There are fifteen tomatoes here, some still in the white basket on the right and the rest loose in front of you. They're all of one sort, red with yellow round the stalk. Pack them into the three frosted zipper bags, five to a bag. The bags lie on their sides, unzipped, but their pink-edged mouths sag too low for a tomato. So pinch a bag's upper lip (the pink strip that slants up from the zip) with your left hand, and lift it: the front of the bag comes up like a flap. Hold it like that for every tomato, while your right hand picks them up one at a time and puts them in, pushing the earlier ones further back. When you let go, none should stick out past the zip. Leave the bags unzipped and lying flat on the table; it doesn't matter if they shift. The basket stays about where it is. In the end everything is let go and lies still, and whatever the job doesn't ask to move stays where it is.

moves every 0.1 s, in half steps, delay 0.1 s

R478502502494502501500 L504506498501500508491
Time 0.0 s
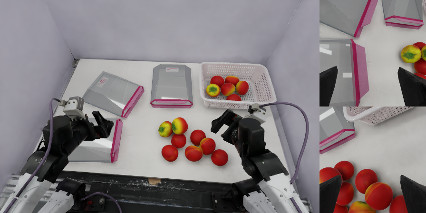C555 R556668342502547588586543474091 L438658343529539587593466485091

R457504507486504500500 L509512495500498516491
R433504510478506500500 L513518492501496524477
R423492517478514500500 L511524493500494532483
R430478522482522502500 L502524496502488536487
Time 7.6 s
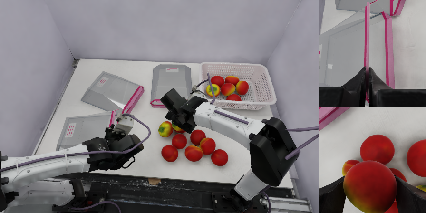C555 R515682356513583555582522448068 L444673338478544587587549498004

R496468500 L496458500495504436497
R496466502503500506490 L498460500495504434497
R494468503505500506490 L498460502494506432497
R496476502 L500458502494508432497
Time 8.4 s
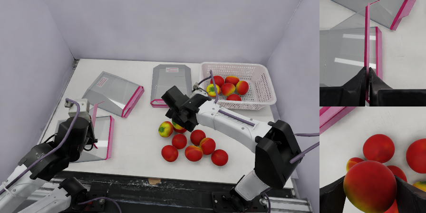C555 R515678355511582556582524448068 L428658338496550587600498505004

R498504502 L530464501498520464497
R498504502 L532468500499520470497
R498504502 L530466501501520472497
R498504502 L526462501501518474497
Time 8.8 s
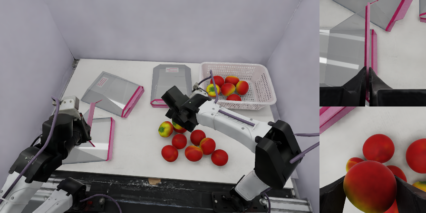C555 R515678355511582556582524448068 L426656338502551586599488505004

L524458501503518475497
R498504502 L524458501503516477497
L526462501504516479497
L530466503504516483497
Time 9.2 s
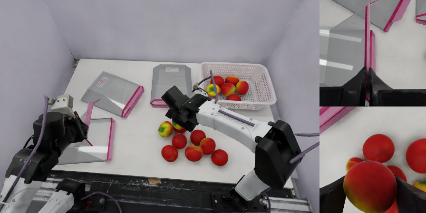C555 R515678355511582556582524448068 L424654338505551586598482505004

L534470502504516483497
L534470502504516485497
L534470502504514483497
L535470504504514483497
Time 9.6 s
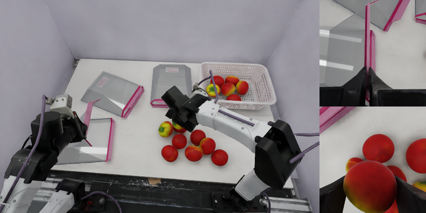C555 R515678355511582555582524448068 L424654338507552585598481504004

L533472504506512483497
L529474509506512485497
L525480509507510489497
L521484508505508491497
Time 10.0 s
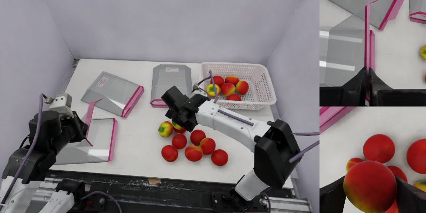C555 R515678356511582556582524448068 L426652337511552585598478501004

L515488508505506493497
L509490507506502495497
L507492505
L502494504
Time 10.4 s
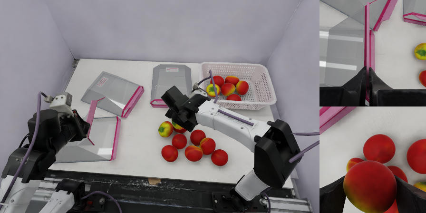C555 R515678356511582556582524448068 L428651338515550585597474498004

L498498504
L496498502
L496500502
L496500502
L494500503
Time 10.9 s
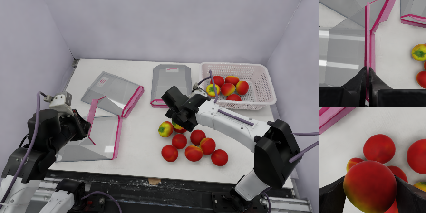C555 R515678356511582556582524448068 L428650338516549585596473498004

L494500503
L492500503
L492500503
L492502503
R492496497502494500490 L494502503
R483494496504486500490 L494500501
R467488496510472501490 L496500500
R455482495516460502490 L494500501
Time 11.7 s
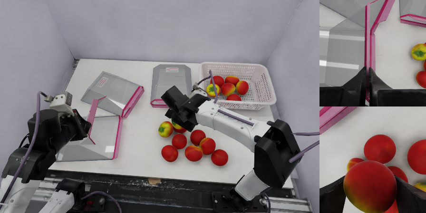C555 R515678356511582556582524449068 L429650338516549585596473497004

R442480488518448502490 L496500500
R438476485521442504490 L496502500
R436472487525440505490 L496502500
R434472489525440505490 L496500500
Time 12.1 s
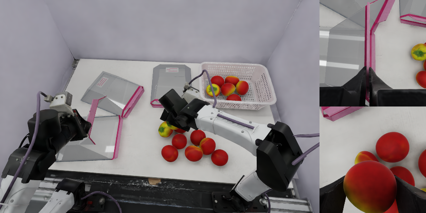C555 R508677355501579562590526466068 L429650338516549585596473498004

R432476490525440505490 L496500500
R431476492527438507490
R428480490527438507490
R428482488527438509490
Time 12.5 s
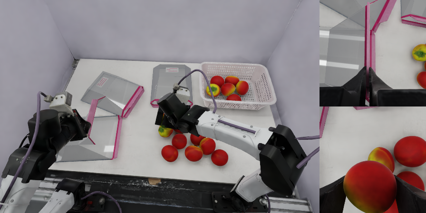C555 R500677354481572566596528496068 L428650338515550586596473498004

R424480488527436511490
R424482488529436511490
R424488486529436511490
R420492485529436511490
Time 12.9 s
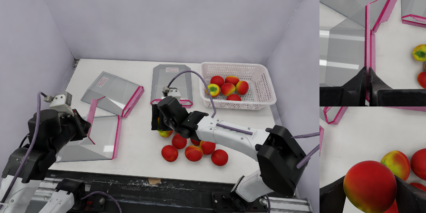C555 R492677353463566565593529523068 L428650338515550586596474499004

R420500485529434511490
R420508485527434509490
R422514483527434507490
R421510481527434509490
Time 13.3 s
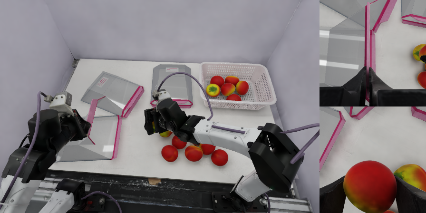C555 R483679352445559559583527549068 L428651338515550586597474498004

R421506481529434511490
R423504479529434511490
R425502478529434511490
R427500478529434511490
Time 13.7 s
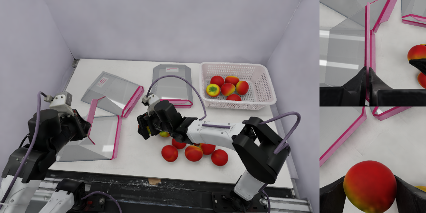C555 R474684351430554548566522572068 L428651338515550586597474498004

R425494480530434513490
R422484483530434517490
R412472488533434520490
R408468488533434522490
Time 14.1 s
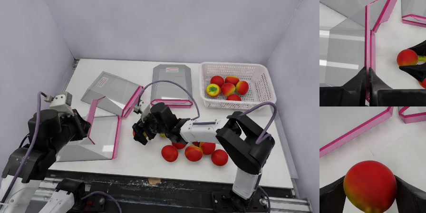C555 R467690348420552531544516588068 L428651338515550586597474498004

R398470487533438524490
R394476486531442527490
R406476485525450525490
R401474479521460530490
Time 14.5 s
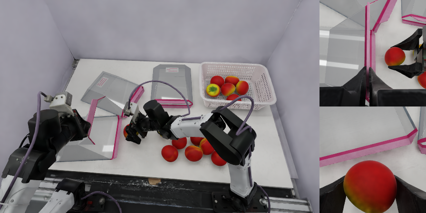C555 R455692349412545516522509597068 L428651338515550586597474498004

R395470480518468534490
R385468483518474538490
R406468485514478535490
R403464483512484535490 L508498501
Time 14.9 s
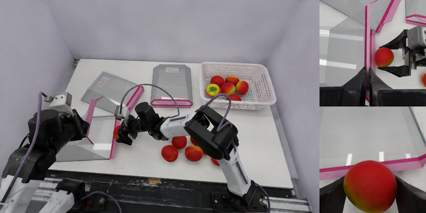C555 R443695349407536508510505599068 L426651338511550586598479500004

R403460483508486537490 L520494500501506488497
R397458483508488539490 L524494501500508484497
R401460479508490537490 L530492501502510482497
R425458474507490529490 L534490500502510482496
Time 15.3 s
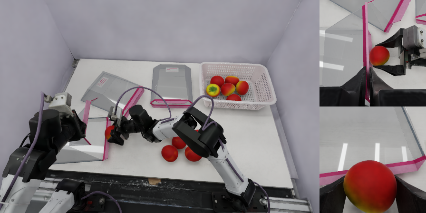C555 R433695350404526506507503600068 L424653338506552585598483503005

R441472475504492522490 L530484503504510485496
R458482483502494516490 L510490501504504496497
R463492490500496514490 L494498499
R466498488497496512490 L484506498497494506497
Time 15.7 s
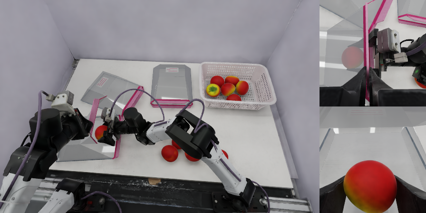C555 R424692348401515504504500600068 L430650339518549585596472496004

R468498484497496510490 L481508496497494508497
R468496484499496510490 L483508496497494508497
R474494483499496508490 L483508496497494508497
R478494484499496506490 L483508496497494508497
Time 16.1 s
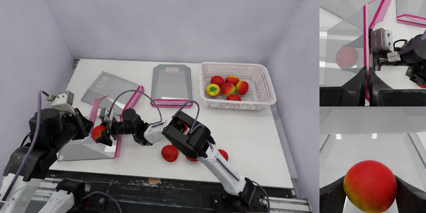C555 R421692349401512504504501600068 L430650339519549585596471495004

R482494486 L485508496497496508497
R484494486 L488506497497496506497
R486494485 L490506497497498506497
R490494485500498502520 L492506497496498504497
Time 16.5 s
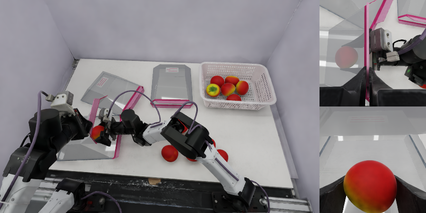C555 R420693349401510504504501600068 L430650339517549586596472496004

R494494487500498502520 L492506499
R494494487500498502519 L494504499
R494494487 L496504498
R497494488 L498504498
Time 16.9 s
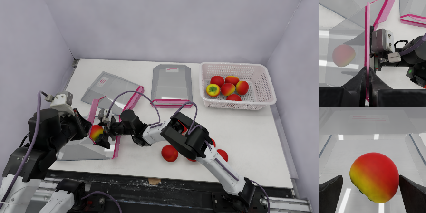C555 R419693348401511504504501600087 L429650339516549585596473497004

R497494490
R497494490
R497494494
R500494496
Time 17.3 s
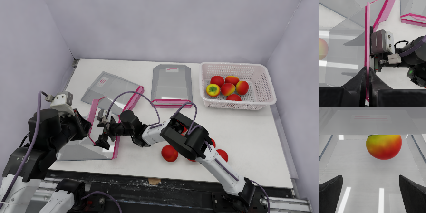C555 R419693347401510503503501600087 L429651339516550585596474497004

R500494500
R502496500
hold
hold
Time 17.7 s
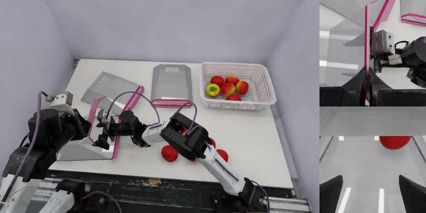C555 R419692347401510503503501600087 L429651339516550585597474497004

hold
hold
R522492500499500492500
R544482499498500486500
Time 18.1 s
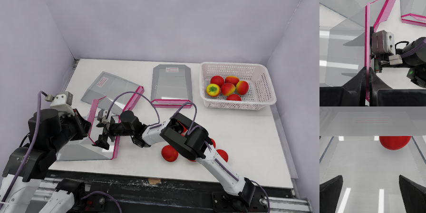C555 R419692347400510503503501600087 L428651339516550585597474497004

R568466500500500478500
R581438505503498473500
R586424512507498473500
R594436515505498469500
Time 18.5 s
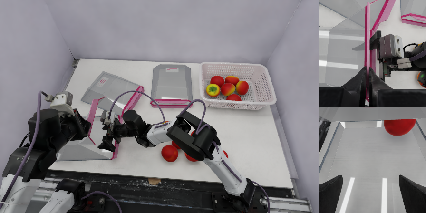C555 R426693344402519503503504600087 L428651339516550585597474497004

R602464509502498464500
R606490498497496458500
R584506493496494464500
R588508494494496464500
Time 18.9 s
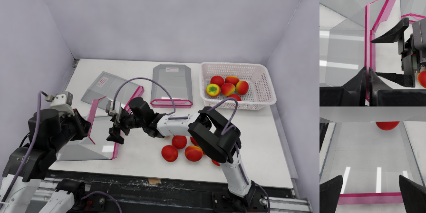C555 R439680347405532506506500600087 L428651339516550585597474497004

R594508495494496462500
R608506498493498458500
R617502503493500458500
R619504505495502456500
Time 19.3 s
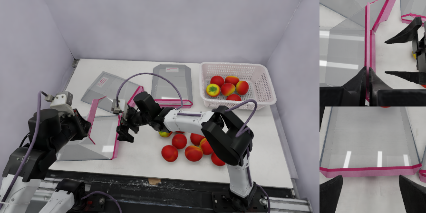C555 R450681347411546505506501600087 L428651339516550585597474497004

R615512505493504457500
R616518507493506455500
R616512509493506457500
R612502511495506458500
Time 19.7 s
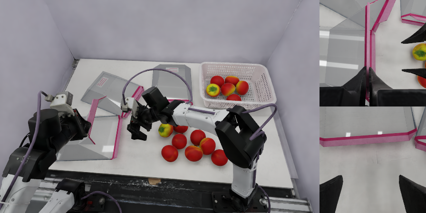C555 R465683348422562506510503599087 L428651339516550585597474497004

R612490515497504460500
R610484516500504462500
R610486514500504462500
R608488510498504462500
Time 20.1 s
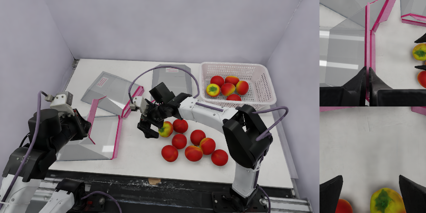C555 R478685351433574507515504599087 L428651339516550585597474497004

R597488507496502466500
R587484506497502470500
R575484504497500474500
R563482503498500478500
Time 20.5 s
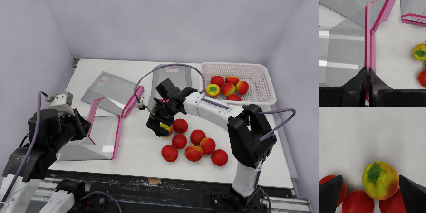C555 R492687353447585508519502598087 L428651339516550585597474497004

R553478502498498484500
R545478503500498486500
R540478501499500488500
R536478502499500490500
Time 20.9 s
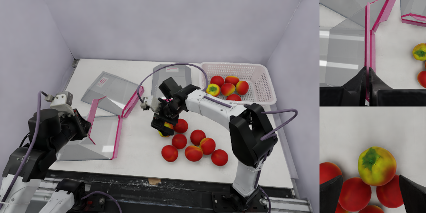C555 R498688353454589508520502598087 L428651339516550585597474497004

R534476502499500490500
R535476504499500490500
R532474502499498492500
R524474501
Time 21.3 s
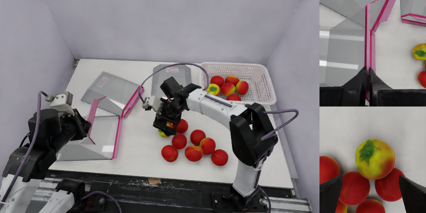C555 R501688353458590508521501598087 L428651339516550585597474497004

R520476500
R516476500
R514476500
R514476500
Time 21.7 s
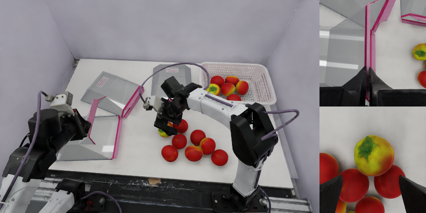C555 R502688354459591508521501598087 L428651339516550585597474497004

R512478501
R510486497
R505492493
R501500494
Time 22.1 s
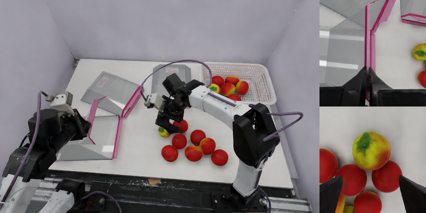C555 R504685354460591508520500598087 L428651339516550585597474497004

R500502496
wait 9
R494512503
R490524503
R483546506
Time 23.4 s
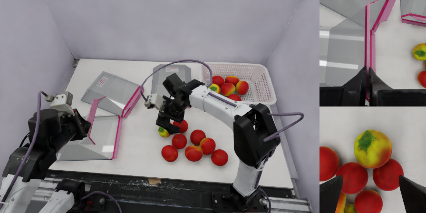C555 R504685354460591507520501598087 L428651339516550585597474497004

R479566506
R478590504
R474604501494502497500
R475596497494502497500
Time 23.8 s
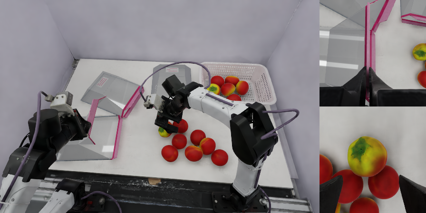C555 R502689356458590510520499598087 L428651339516550585597474497004

R477580497
R482564498
R486558498
R491556493496502496500
